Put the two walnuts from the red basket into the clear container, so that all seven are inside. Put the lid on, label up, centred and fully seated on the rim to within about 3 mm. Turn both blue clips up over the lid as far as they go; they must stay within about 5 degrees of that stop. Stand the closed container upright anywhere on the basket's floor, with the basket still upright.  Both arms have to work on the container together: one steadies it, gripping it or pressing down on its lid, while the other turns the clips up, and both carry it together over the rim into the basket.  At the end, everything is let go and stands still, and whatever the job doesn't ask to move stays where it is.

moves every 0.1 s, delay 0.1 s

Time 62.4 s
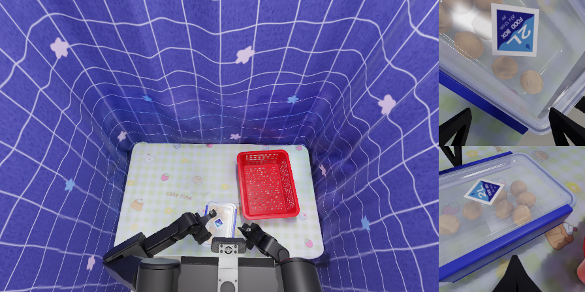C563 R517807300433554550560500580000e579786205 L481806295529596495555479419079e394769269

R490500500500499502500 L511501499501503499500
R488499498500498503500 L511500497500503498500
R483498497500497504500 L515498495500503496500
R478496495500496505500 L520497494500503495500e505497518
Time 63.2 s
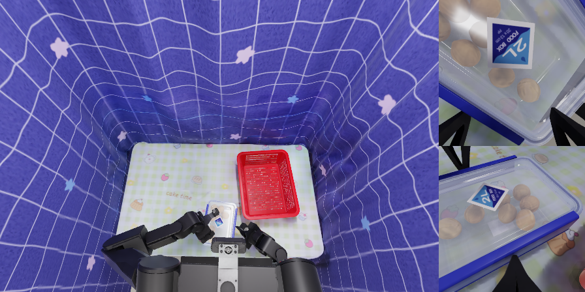C563 R516807300433554551560499580000e578787206 L483806297528596496554480418081e394765277

R480496494499496505500 L517498491500504495500
R480496494499496505500 L517498491500503495500
R480496494499496505500 L517498491500503495500
R480496494500496505500 L517498491500504495500
R480489495500497506500 L516491491500504495500
R480481495500498506500 L515483492500504495500
R480469496500499506500 L514472493500504495500
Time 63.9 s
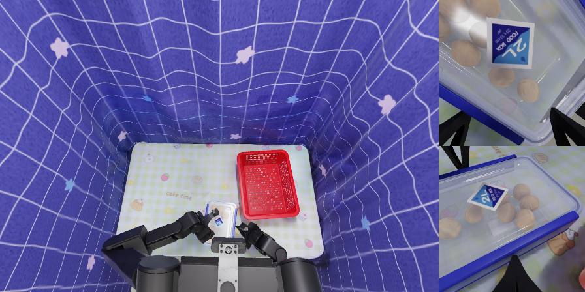C563 R516807300434555551561499580000e577787206 L482806297528596495554480418081e393764278

R482458499502500507500 L514460497502504494500e501486525
R482446504503500507500 L513447502504504493500e500479532
R482440507503500507500 L510441503505506494500
R485437513505501506500 L511442503503505494500
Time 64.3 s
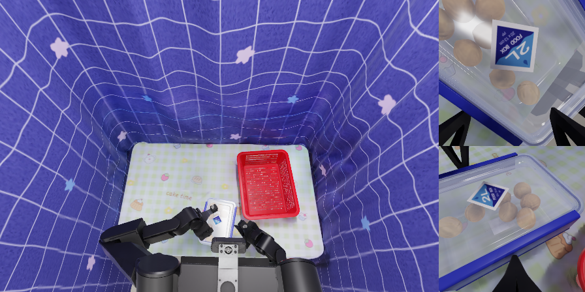C563 R514793301435557551564504577000e572789209 L480792298526596493555479419081e392755288

R486437512505501506500 L511442504503504494500e501461542
R495444518504503507500 L520448516506504495500e512457554
R505451525503506507500 L530456519506505496500
R521470534503509506500 L547474524504504496500
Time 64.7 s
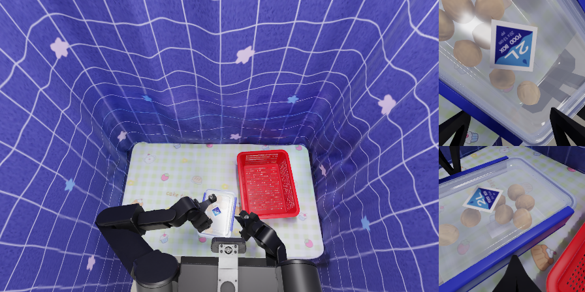C563 R516776309438555556570506571000e570793220 L483773306528596495557480421081e396742303

R530483539503511506500e516502527 L558488528502503495500e552494550
R532496537499511505500e522500523 L561497528500502496500e556495547
R530500537499509505500 L561497530502502497500
R529499539499510506500 L562496530501502497500
